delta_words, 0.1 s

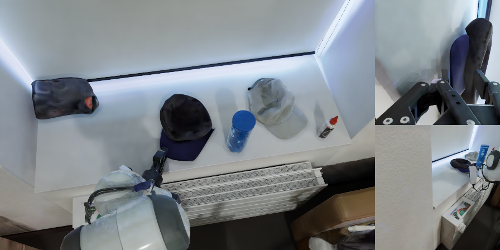R -87 1116 449, 27 37 89, 11 -93 36, 40. Camera 1154, 0 89 46, 100 0 0

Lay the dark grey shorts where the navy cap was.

R left 19 up 54 near 42 tipnear 3 cw 9 tipleft 16 close 1
